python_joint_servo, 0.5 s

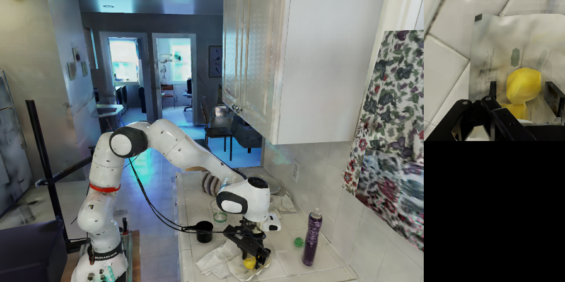R joints -9 18 -20 -114 8 131 -60, 530 -282 24, -1 0 -100, -44 90 0, 58. Camera 173 -894 769, 29 89 -35, 95 -31 0
arm.servo_j([-0.150, 0.311, -0.357, -1.994, 0.148, 2.282, -1.042])
arm.gripper.move(0.058)

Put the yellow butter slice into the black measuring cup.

arm.servo_j([-0.150, 0.306, -0.356, -2.005, 0.150, 2.288, -1.047])
arm.gripper.move(0.000)
